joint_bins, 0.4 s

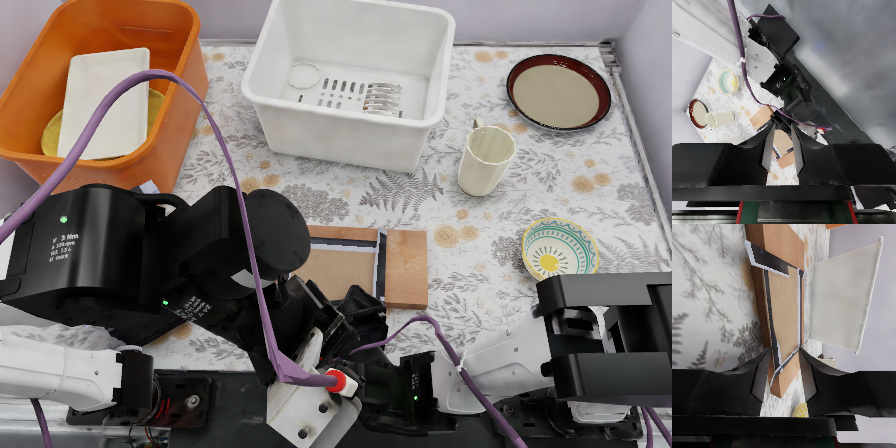R joints 91 99 30 25 53 -34, 144 2 52, 79 45 -41, 49 -8 87, 40. L joints -82 66 80 -61 19 49, 9 17 294, -21 -68 -70, -71 60 -37, 26. Camera -118 8 775, 48 2 -88, 3 -100 -1

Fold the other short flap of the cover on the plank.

127 128 128 127 128 128 111 97 138 156 127 136 150 72
